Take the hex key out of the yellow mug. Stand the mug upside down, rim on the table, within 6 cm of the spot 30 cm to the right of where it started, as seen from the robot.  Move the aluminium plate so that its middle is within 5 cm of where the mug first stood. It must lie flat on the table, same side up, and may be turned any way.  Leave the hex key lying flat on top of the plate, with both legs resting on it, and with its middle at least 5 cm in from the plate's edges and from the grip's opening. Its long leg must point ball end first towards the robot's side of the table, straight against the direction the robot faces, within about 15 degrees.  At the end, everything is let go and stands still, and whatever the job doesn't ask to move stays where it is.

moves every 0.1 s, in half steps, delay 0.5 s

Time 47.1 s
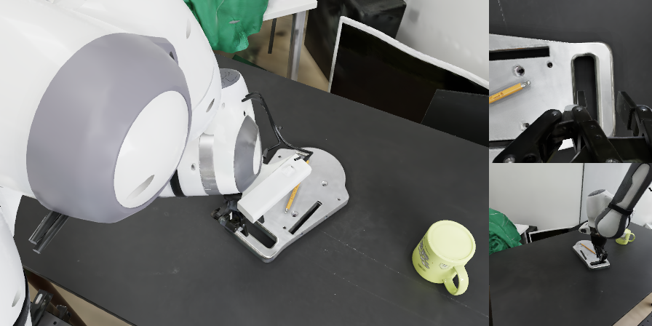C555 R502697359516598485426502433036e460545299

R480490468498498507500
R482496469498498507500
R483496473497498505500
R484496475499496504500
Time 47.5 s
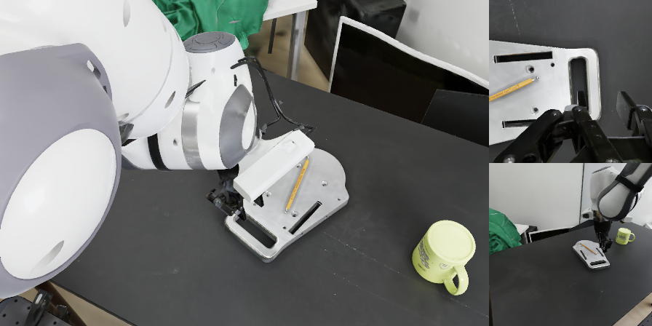C555 R500682357516598486426503432036e455538288

R487494479
R492492483
R496492491
R499496496
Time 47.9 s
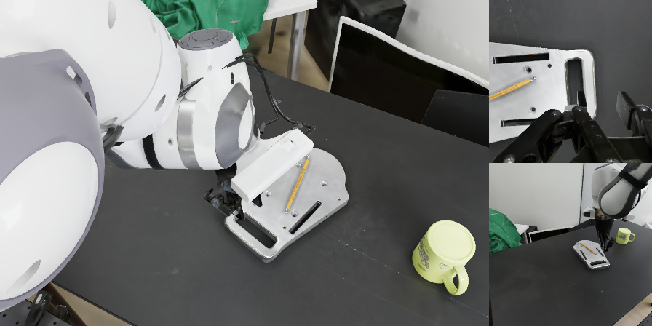C555 R499682355516598485426502433036e454537285

hold
R501502504
R501504504
R501504504
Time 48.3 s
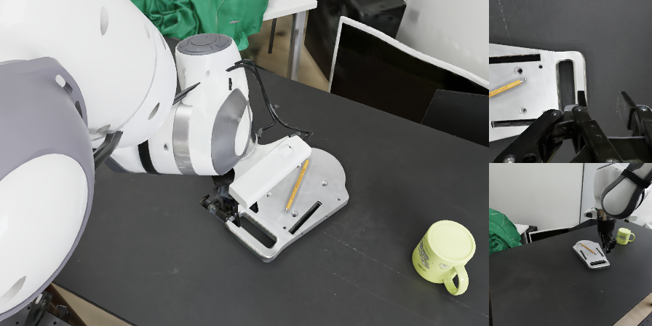C555 R498681352514598485427500431036e453537284

R501504504
R501504504
R501504504
R501504504
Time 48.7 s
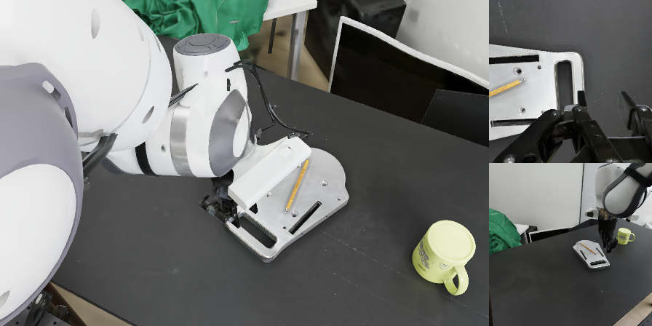C555 R498681352514598485427500431036e452536283

R501504504
R501504504
R501504504
R501504504
R501502506
R501502506
R501500506
R501500506
R501500506
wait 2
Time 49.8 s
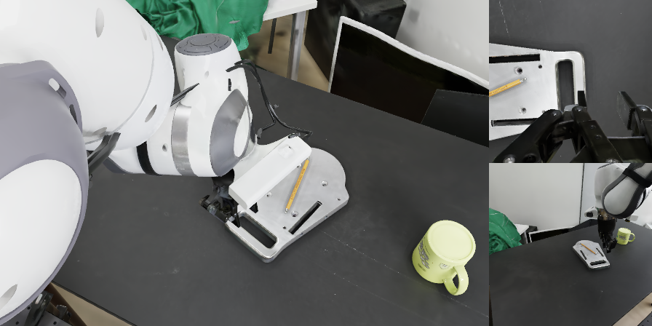C555 R498681352514598486427501431036e453536283

done
